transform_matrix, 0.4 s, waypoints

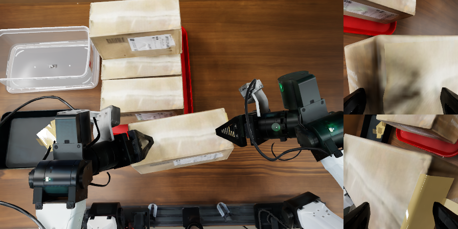R 203 -56 260, 12 77 -62, 34 -62 -71, 62. L 176 156 255, 35 -56 -75, 7 -78 62, 71. Camera 34 67 920, 30 1 -95, -4 -100 -2
right matrix: 0.933 0.340 0.120 0.203 0.126 -0.620 0.774 -0.056 0.338 -0.707 -0.622 0.260; gripper: 0.062
left matrix: 0.933 0.066 0.353 0.176 0.268 -0.784 -0.561 0.156 0.240 0.618 -0.749 0.255; gripper: 0.071

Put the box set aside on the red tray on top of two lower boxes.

right matrix: 0.924 0.376 0.074 0.238 0.151 -0.536 0.830 -0.007 0.352 -0.756 -0.552 0.332; gripper: 0.061
left matrix: 0.924 0.003 0.384 0.234 0.279 -0.691 -0.666 0.162 0.263 0.722 -0.639 0.331
